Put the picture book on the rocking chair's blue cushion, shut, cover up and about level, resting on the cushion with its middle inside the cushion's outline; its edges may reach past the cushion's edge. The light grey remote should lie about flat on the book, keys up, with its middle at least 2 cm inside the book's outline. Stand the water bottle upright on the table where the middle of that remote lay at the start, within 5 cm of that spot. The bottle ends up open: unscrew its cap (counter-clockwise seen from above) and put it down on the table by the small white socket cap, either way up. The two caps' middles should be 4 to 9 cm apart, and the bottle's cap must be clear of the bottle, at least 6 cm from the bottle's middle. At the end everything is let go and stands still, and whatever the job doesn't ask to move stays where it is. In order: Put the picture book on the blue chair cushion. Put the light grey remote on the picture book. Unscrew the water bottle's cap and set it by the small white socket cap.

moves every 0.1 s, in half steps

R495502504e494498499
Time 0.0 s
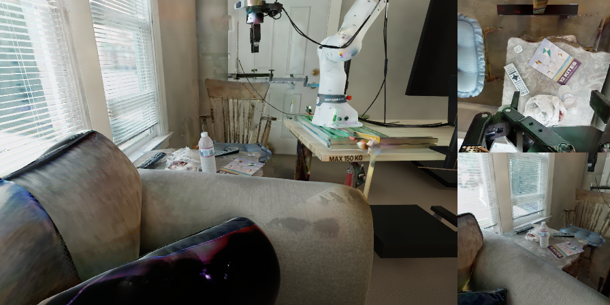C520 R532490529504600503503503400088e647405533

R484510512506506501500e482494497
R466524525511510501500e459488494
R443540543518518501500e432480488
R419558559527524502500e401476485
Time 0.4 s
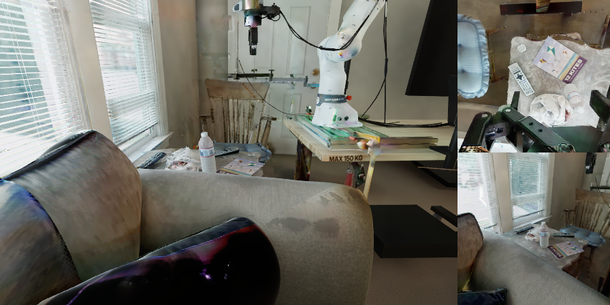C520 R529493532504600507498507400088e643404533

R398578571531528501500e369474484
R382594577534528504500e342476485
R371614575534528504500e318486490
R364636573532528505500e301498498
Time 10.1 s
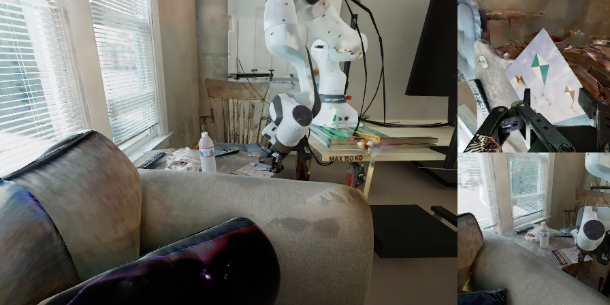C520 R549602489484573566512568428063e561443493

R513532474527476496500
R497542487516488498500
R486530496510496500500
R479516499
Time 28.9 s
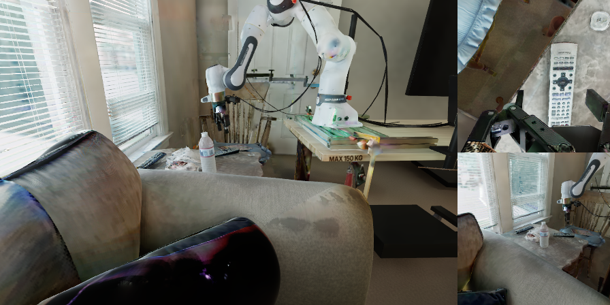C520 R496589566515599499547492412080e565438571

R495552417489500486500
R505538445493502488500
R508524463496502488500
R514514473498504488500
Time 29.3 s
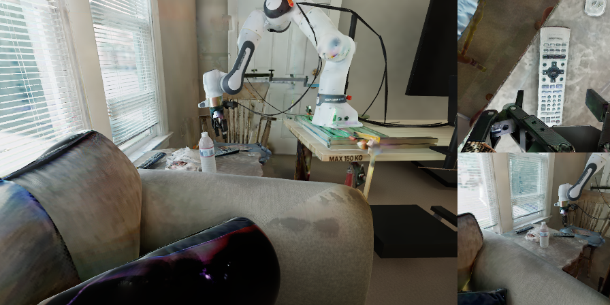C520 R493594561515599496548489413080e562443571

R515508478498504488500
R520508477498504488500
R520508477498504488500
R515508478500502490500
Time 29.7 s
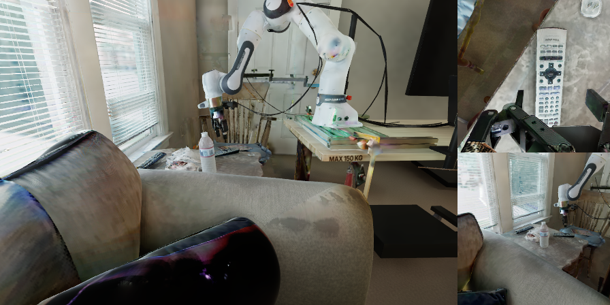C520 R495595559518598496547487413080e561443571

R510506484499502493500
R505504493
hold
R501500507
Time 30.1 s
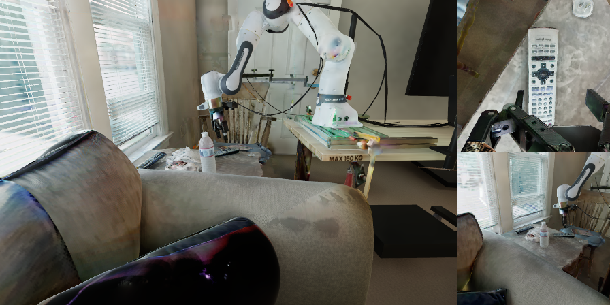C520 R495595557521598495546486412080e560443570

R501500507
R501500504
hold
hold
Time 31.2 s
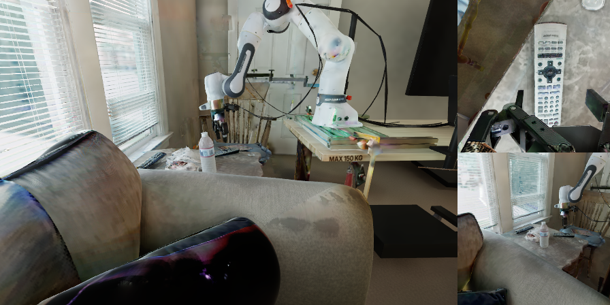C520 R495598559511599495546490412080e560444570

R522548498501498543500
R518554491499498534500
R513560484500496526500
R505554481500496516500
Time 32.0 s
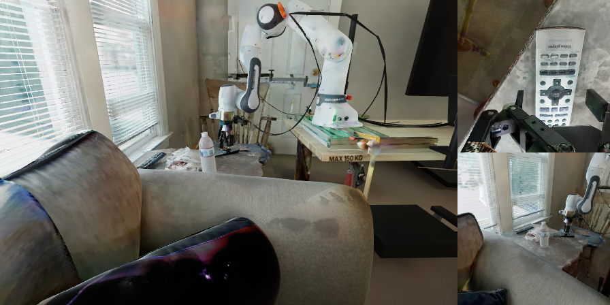C520 R498612558495600496547499411080e555451567

R491514495499496506500
R492508493499496506500
R494504492498496507500
R495502491498496507500
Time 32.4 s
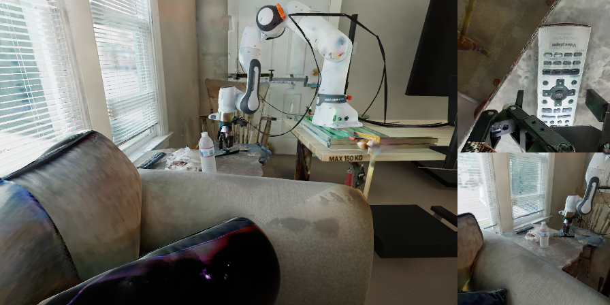C520 R497613558494600496547500412080e554452567

R498502494
R501502494498498501460
R500500497498500501460
R499498498500500500460
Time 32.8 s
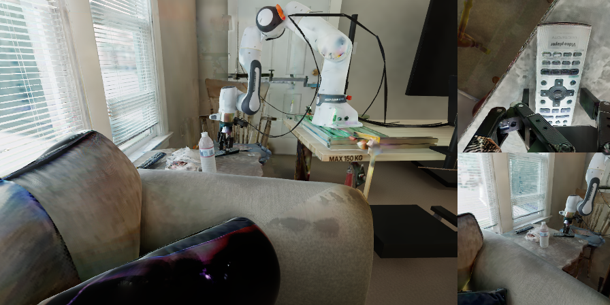C520 R497614558492600496548500412062e554453568

R499498498500500500460
R500498500500500500460
R500498500500500500460
R500484500500500500460
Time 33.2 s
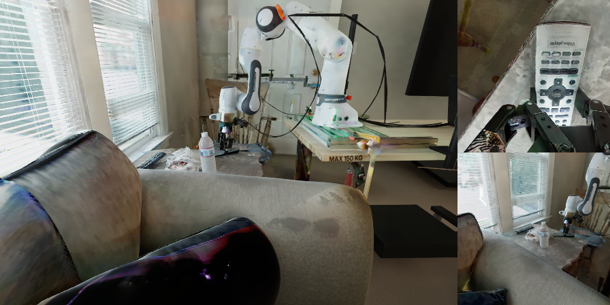C520 R497614558492600496548500412051e554453568

R500470500500500500460
R501438504
R502408509500502500490
R514398540500510497490
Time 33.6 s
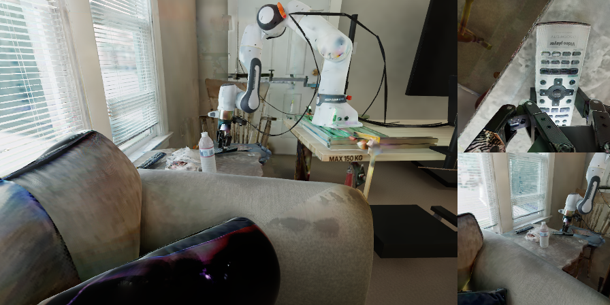C520 R494611557490599495548500412051e555451568

R531400570501514494490
R542420587502518493490
R547440588499518493490
R545458566499514493490
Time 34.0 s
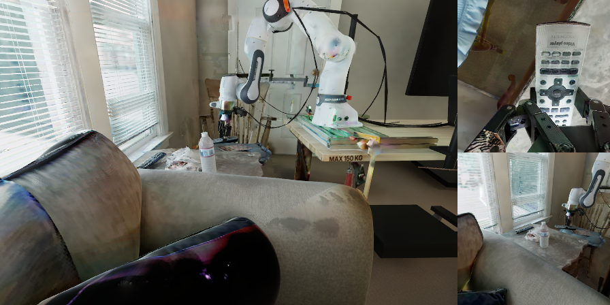C520 R495600571489599497538502408051e564443575

R538470544498510494490
R529476517498506494490
R523478500498502494490
R519480492498500494490
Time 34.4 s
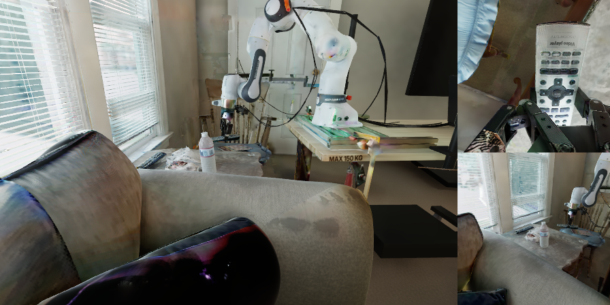C520 R497599576489599497535501406051e567442578

R518478491499498493490
R519480492499498493490
R519480495499498493490
R517480496498500494490
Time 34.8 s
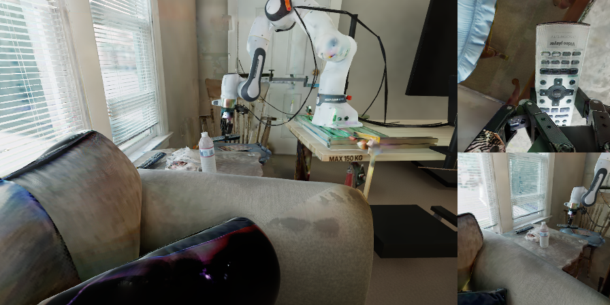C520 R498598575490599497535500406051e567442577

R514484499
R510490503e505488493
R505498503
hold
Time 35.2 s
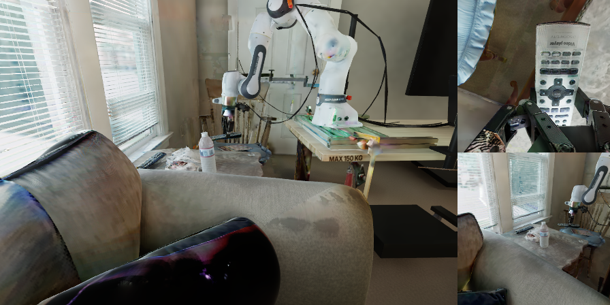C520 R500596575492600496535499406051e569439577

R497506500
R496506501
R494506502
R494506502
R494504502
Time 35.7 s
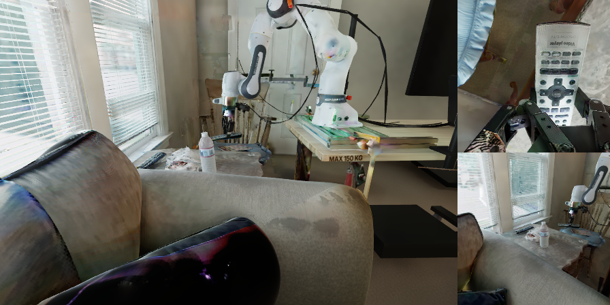C520 R500596575493600496535499406051e569439577

R493504501
R491502502
R491502502
R491502502
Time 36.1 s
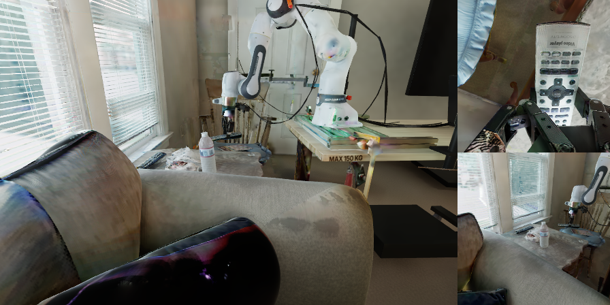C520 R500596575493600496535499406051e568439576

R494502502
R496502501
R499504498
R499504498
R499504498
R499504498
hold
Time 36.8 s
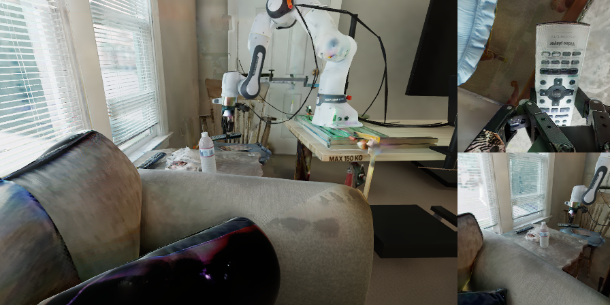C520 R499596575492600496535499406051e568439576

hold
hold
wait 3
R505500516500504500490
R509502534500508500490
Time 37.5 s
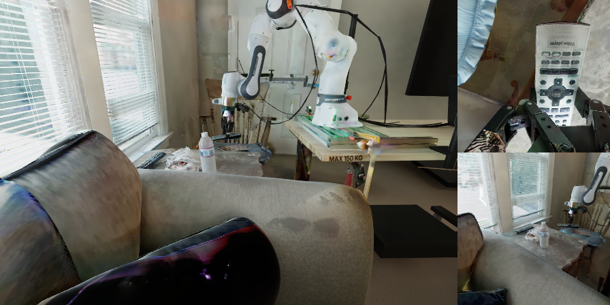C520 R499596575492600496534499406051e568440577

R518508577497518500490
R530512614494528499490
R537516649492534499490
R543520666489538499490
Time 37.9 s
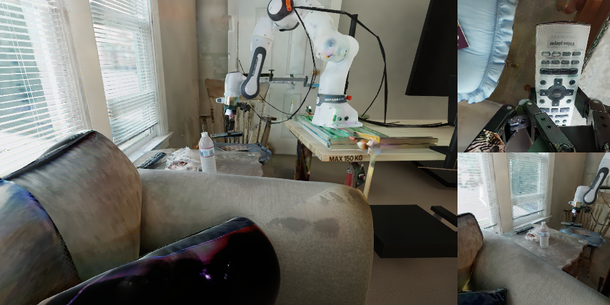C520 R502597589491600497523499403051e572441582

R542524668488538497490
R539526664488540497490
R534534657488536497490
R530542653488534497490e563578575
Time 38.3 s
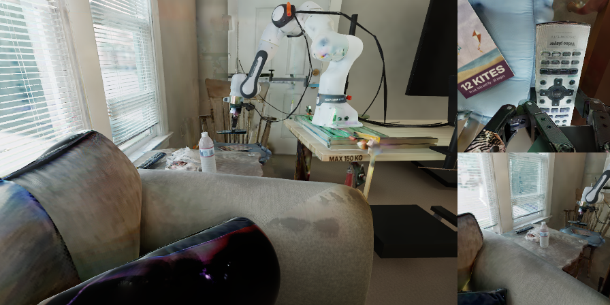C520 R511601619490599495500495400051e583448595

R526558648488528497490e555598572
R525574646487524500490
R522598639489518499490
R518616632490512500490
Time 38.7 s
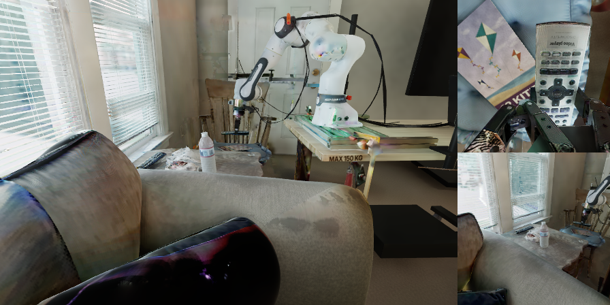C520 R516608639490599494489492401051e589459603

R511626617493506501490
R507630605493502501490
R502622576
R497612551
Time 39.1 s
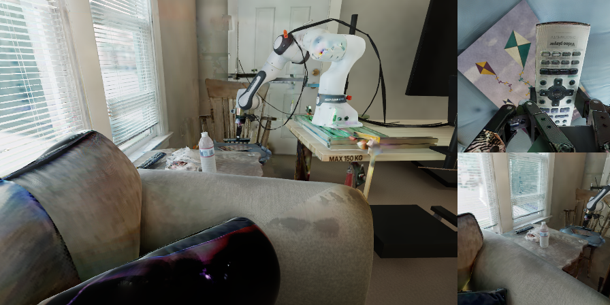C520 R520628656490599492487491401051e591481607

R491586527
R488564514
R488542507
R489526506
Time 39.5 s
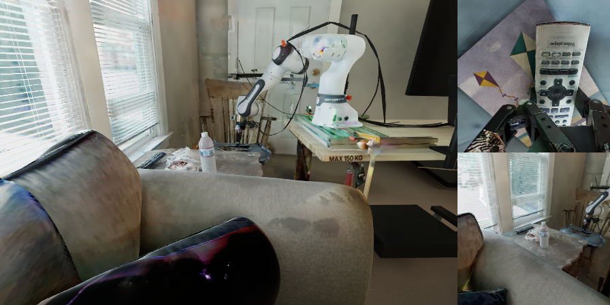C520 R520638658489599492487491401051e590494606

R493518503
R497516502
R498510501
R499508498
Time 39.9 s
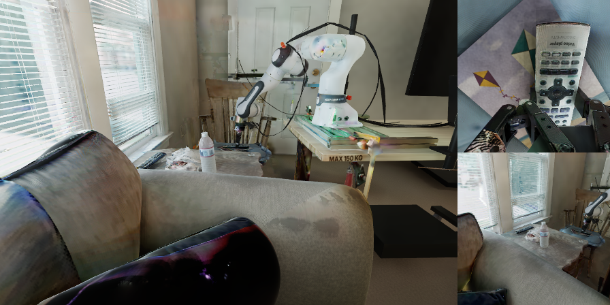C520 R519639659489599492487491401051e589496605

R500508497496500498524
R499508496496500498524
R501508494496500498524
R501506494496500498517
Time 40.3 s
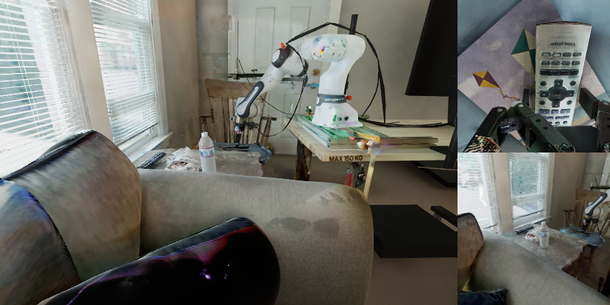C520 R519640659489599492487491401071e589497605

R501504494496500498508
hold
hold
hold
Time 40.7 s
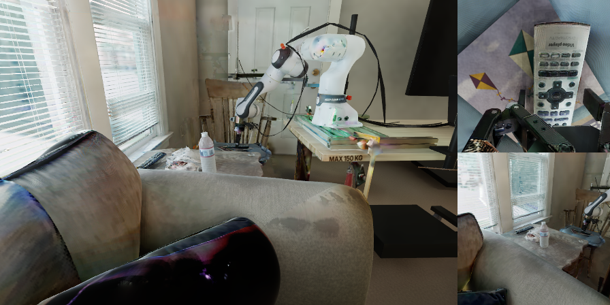C520 R519641658490599490487489401075e589498605

hold
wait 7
R502480499
R502462499
R502414499
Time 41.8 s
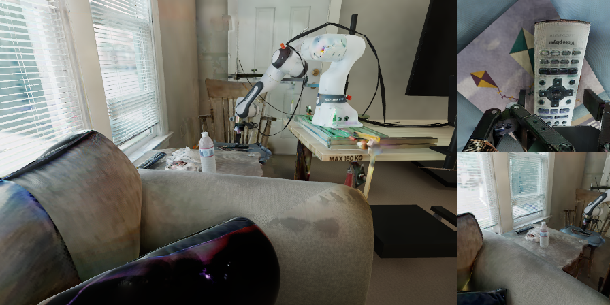C520 R518639659490599491487489401075e589496605

R505368496
R503332469
R507310441
R507316397
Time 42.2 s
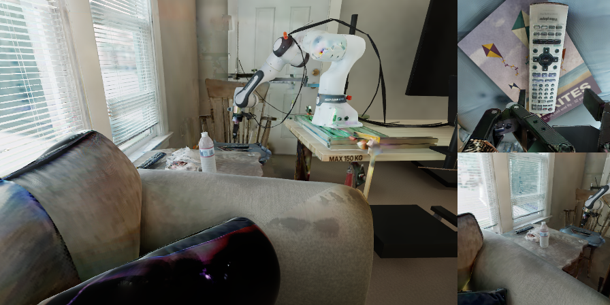C520 R513620658488599491488490401075e590480607

R508330363
R509350339
R508364330
R508372327
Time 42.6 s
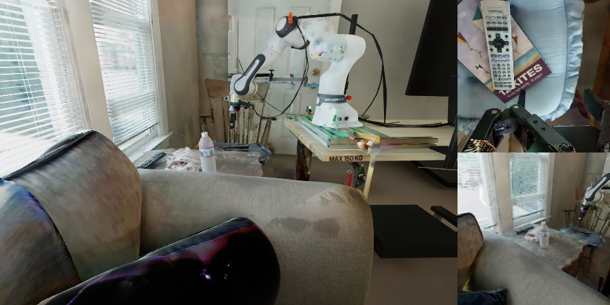C520 R508600638489599488488487402075e590458603

R506374331505504496500
R503374334506506498500
R501376338506506498500
R499382339506512498500
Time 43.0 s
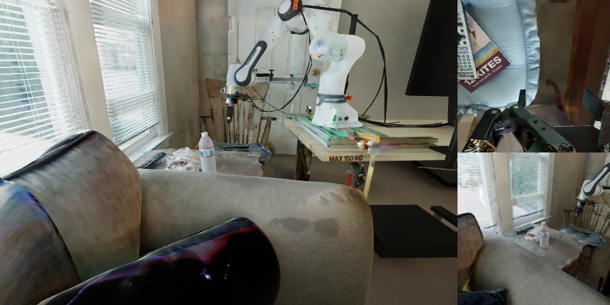C520 R503585614489599488488486402075e589440593

R498388338506518498500
R497398336506526495500
R493406334506532495500
R490414334508538494500e494408384
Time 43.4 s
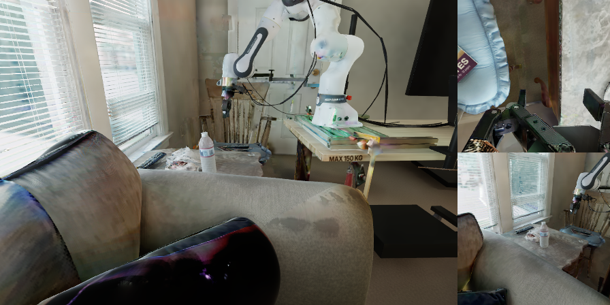C520 R498572589491599488478486403075e586427581

R487422334509544495500
R486434335509552495495
R487442336508558494495
R484452336508564494495
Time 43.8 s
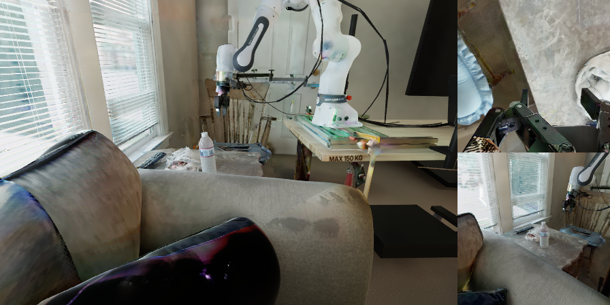C520 R493564562493599491456489411069e582420566

R481458339508568494500
R481464341509572493500
R479468345510574490500
R476468348510576490500
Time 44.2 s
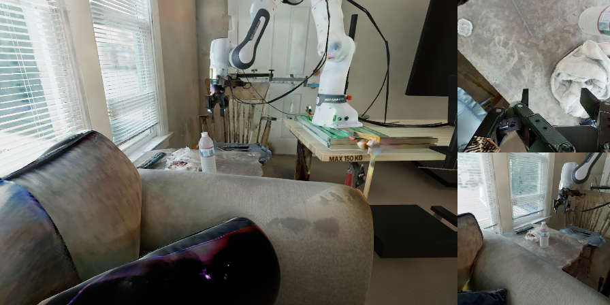C520 R488560534495600495429493430068e577417552

R467466350508576491500
R461470352508574491495
R459474353507572492495
R459490369505558493495
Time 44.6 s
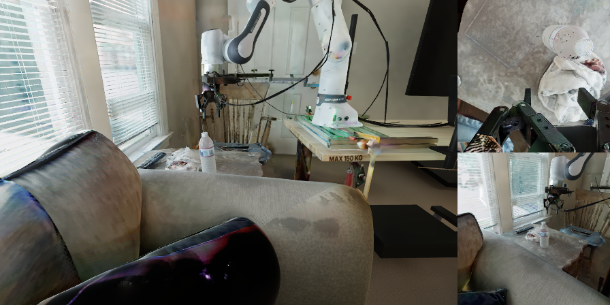C520 R483555508498600498409498458063e573417541

R460508383503544495500
R468520418502528496500
R472528446502518496500
R478524479503510498500
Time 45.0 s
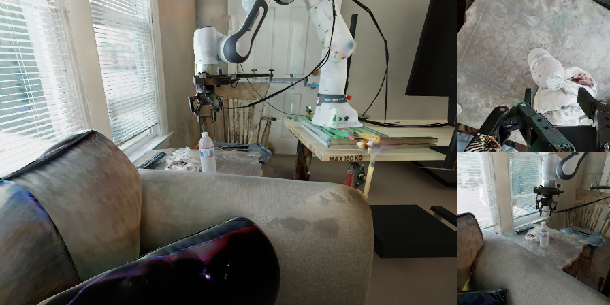C520 R480556493500600498405499469062e568421535

R483516501504508499500
R486508511503506500500
R490504516504506502500
R493502513506504501500
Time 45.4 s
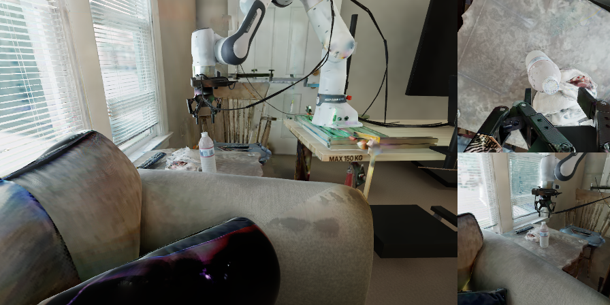C520 R479557492501600498405500470062e566422535

R494502512506504501500
R496502511
R496502508
R498502504
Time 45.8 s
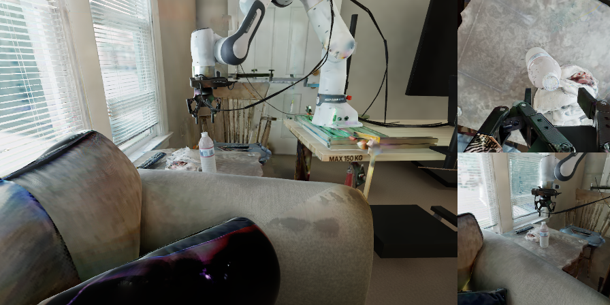C520 R478557493501600499404500472062e566422535

hold
hold
hold
hold
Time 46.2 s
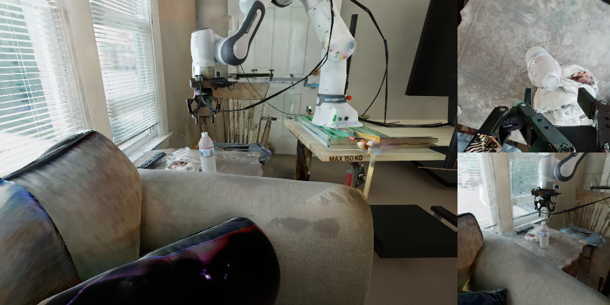C520 R478558493500600500404500472062e565423535

hold
R500510503
R500522503
R498536504
R496546501
R495550497
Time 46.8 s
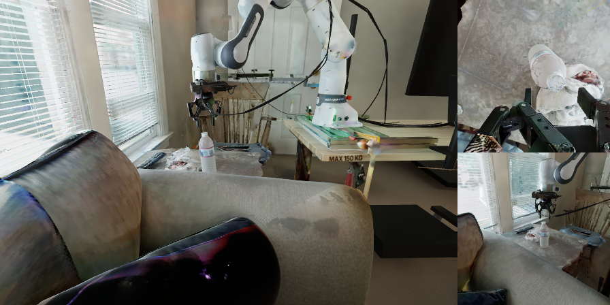C520 R479562495502600502404502472062e563425535

R491550492
R490544490495500504500
R490536490495500504500
R488524492495500507500
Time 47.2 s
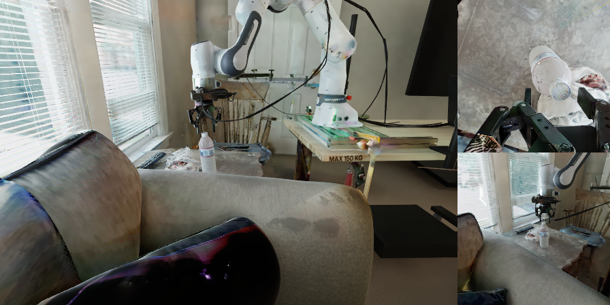C520 R479568495503600502404503472062e560428535

R489512493495500507500
R491504492497502505500
R492500493497502505500
R492498493497500505500
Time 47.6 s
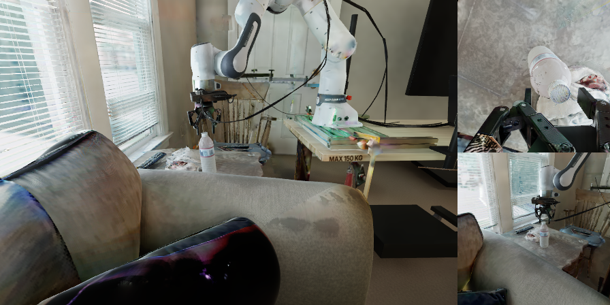C520 R479569495502600501404502472062e559429535

R494500492
R496500495497500502460
R500500497497500502460
R502500499498500501460
